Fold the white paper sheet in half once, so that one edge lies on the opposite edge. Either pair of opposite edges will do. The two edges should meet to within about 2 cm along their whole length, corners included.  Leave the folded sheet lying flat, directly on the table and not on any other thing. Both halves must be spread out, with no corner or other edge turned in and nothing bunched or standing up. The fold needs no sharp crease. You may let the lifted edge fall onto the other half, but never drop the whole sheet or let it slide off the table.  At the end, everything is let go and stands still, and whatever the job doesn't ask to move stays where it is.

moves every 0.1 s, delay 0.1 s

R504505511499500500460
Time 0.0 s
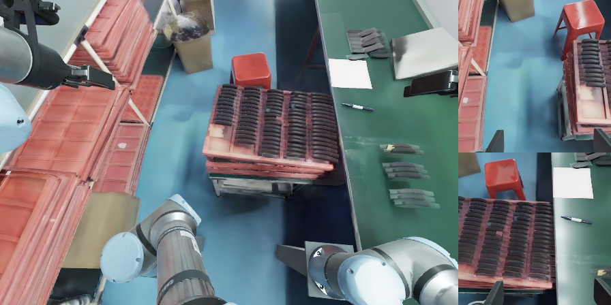C567 R600584321501586552600502495087 L421586336502587549600502491088

R508509523498500500460
R516518544496501500460
R523525562495501500490
R529532578493502500460
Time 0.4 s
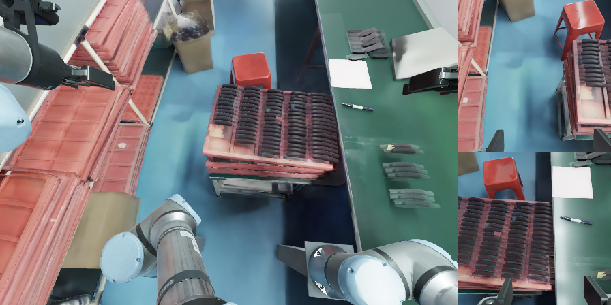C567 R602586326501586550600502495064 L421586336502587549600502491088

R534538589492502500474
R536542596492502501484
R538545599492502501484
R538548600492502501500
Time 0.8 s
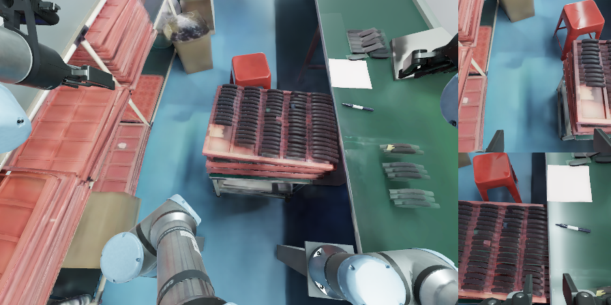C567 R609594346502590545600501493032 L421586336502587549600502491088

R538550600491501500500
R538552599491501500500
R537554599491501500500
R537557598491502500500
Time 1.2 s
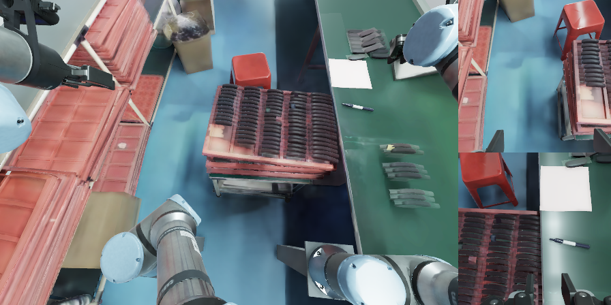C567 R618606370502593538600501491031 L421586336502587549600502491088

R537559597491502501500
R536561595491502501500
R535564594491502501500
R535567592491502500500
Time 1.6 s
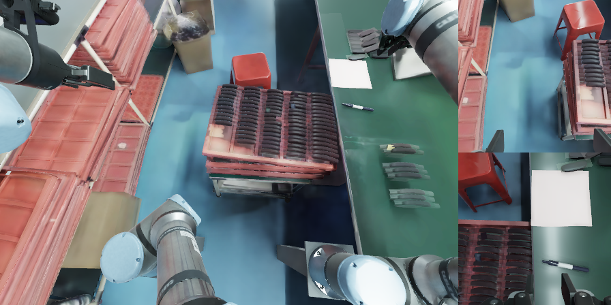C567 R626619394502595531599501490031 L421586336502587549600502491088

R534569590491502500500
R532571586494501500500
R531572581496501500500
R527564569
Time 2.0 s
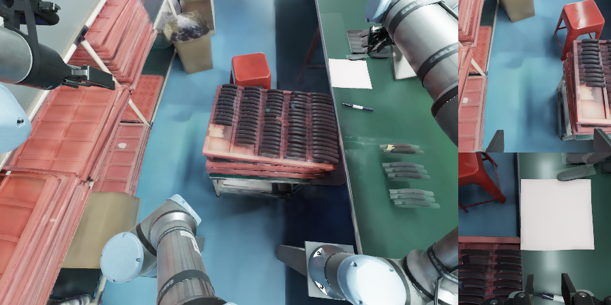C567 R633633414503597524599500488031 L421586336502587549600502491088

R522557557
R515540539
R509526524
R505514513
